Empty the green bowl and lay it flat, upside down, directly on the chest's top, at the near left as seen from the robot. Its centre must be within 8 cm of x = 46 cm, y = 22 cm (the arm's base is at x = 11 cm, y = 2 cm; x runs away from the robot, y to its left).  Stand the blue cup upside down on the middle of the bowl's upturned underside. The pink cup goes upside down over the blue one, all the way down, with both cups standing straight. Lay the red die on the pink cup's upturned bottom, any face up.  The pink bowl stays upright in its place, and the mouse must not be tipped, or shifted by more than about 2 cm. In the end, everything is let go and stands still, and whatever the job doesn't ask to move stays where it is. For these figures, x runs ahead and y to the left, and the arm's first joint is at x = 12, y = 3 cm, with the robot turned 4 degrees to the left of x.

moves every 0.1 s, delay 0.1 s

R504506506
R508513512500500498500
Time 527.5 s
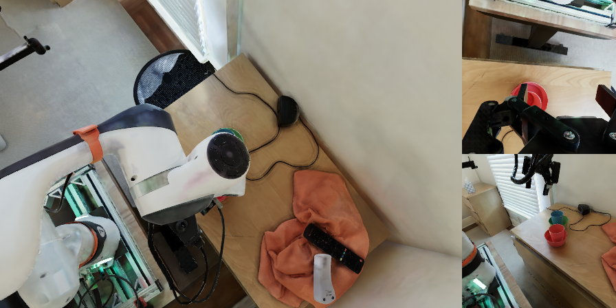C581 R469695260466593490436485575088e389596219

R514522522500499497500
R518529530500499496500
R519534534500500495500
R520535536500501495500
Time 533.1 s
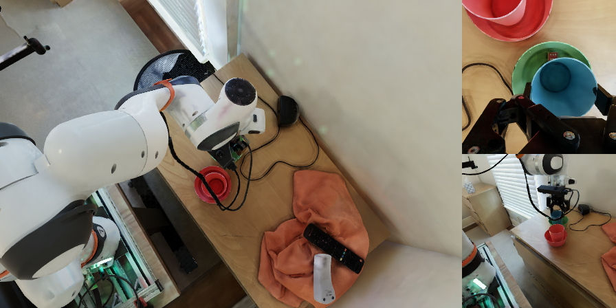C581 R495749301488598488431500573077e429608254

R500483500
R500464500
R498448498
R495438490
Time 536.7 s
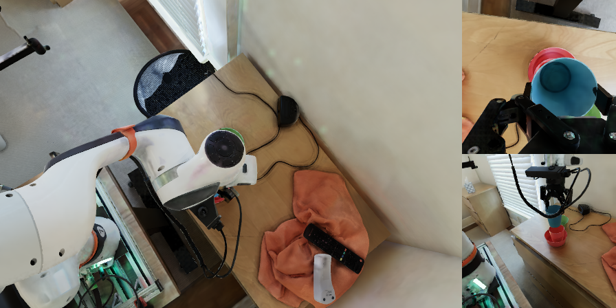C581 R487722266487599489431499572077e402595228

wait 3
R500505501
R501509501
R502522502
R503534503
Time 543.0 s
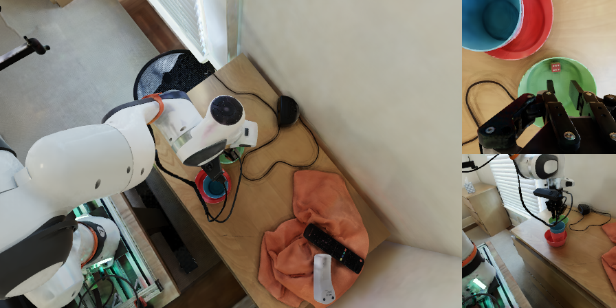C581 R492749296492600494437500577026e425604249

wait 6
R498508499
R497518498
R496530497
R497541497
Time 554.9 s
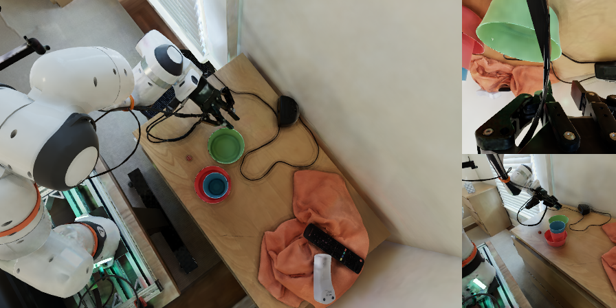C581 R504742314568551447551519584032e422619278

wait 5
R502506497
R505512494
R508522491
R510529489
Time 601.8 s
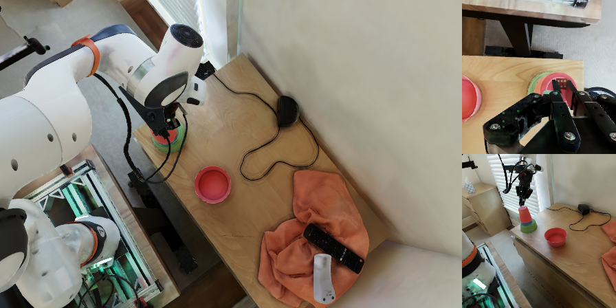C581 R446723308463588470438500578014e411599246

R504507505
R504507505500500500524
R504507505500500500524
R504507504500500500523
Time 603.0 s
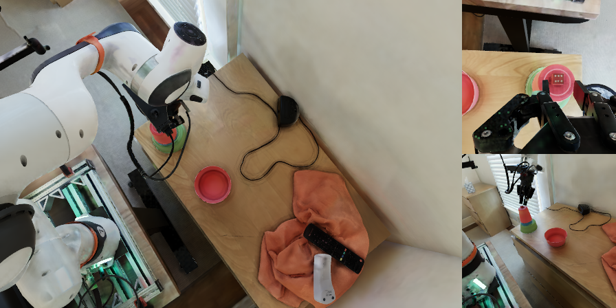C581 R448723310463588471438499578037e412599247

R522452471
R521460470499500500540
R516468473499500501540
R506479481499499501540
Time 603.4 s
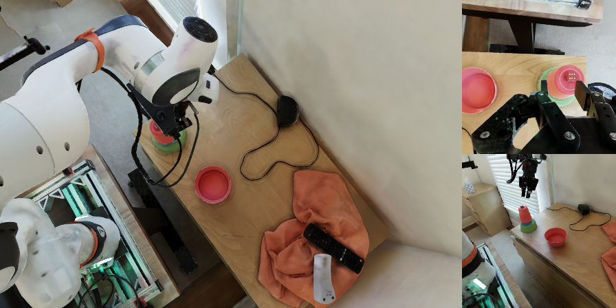C581 R455712305463589472438500579046e409598243

R500487487499499501537
R496492491499499501528
R495493492499499501519
R495493492499499501510
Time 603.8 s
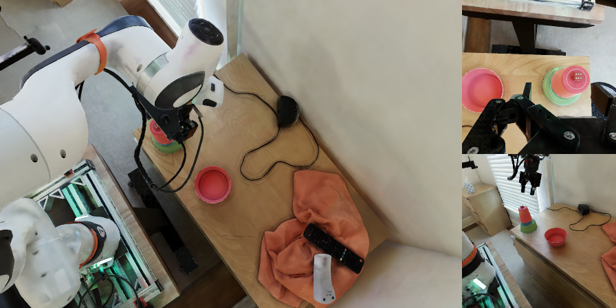C581 R457710303463589472439500579087e408598242

R495493492
R496493493
R498495494
R499497496
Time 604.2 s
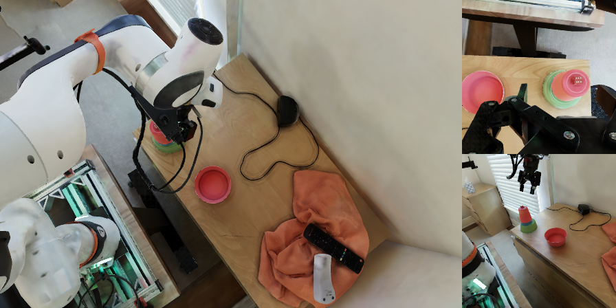C581 R456708302463588471438500578088e408597241

R499500497
R499502498
R499503498
R499502499
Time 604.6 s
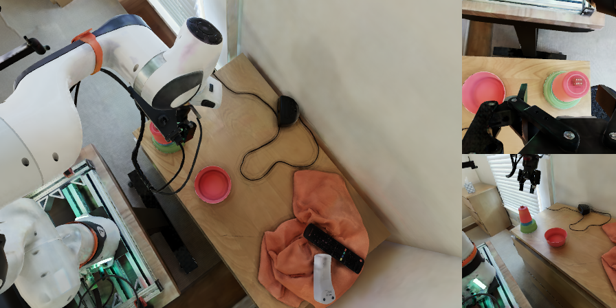C581 R456707301463588471438500578088e407597241

hold
hold
hold
hold
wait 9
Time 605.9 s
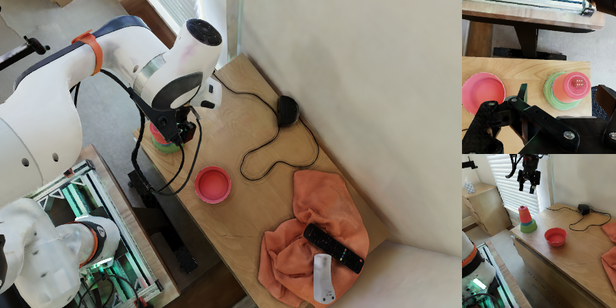C581 R456708301463588471438500578088e407597241

hold
hold
hold
hold
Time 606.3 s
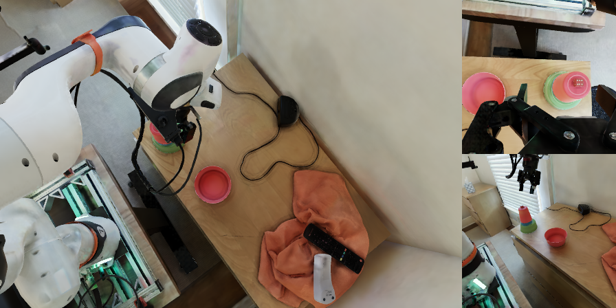C581 R456708301463588471438500578088e407597241

done
